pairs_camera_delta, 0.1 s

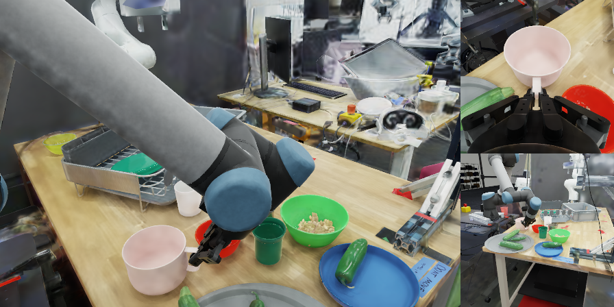R -64 207 636, -60 69 40, 10 -43 90, 6. Camera 521, -5 -90 -42

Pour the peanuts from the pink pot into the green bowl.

position x=-1 y=+2 z=+1 rotation rx=+0.0 ry=-0.2 rz=+0.3 grip=+22
